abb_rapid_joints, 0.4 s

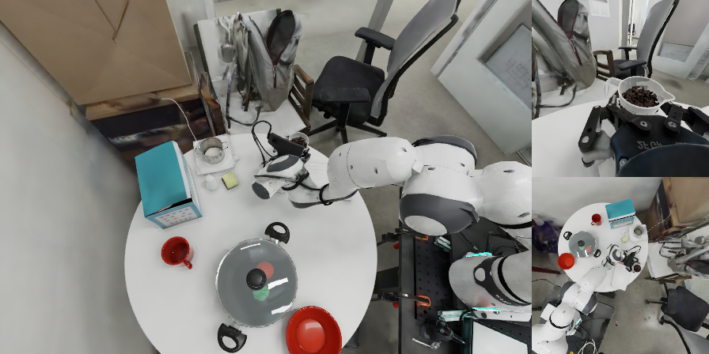R joints -15 71 -1 -69 -76 108 -42, 613 -395 53, -23 -90 -37, -97 25 1, 88. Camera 599 211 903, 11 -44 -89, -97 -25 1
MoveAbsJ [-14.6,71.2,-1.3,-69.2,-75.5,108.2,-42.2], vmax, fine, tool0;
g_MoveTo 87.9;

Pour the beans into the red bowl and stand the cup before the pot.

MoveAbsJ [-14.7,70.9,-1.4,-69.7,-75.5,108.4,-42.2], vmax, fine, tool0;
g_MoveTo 88.2;
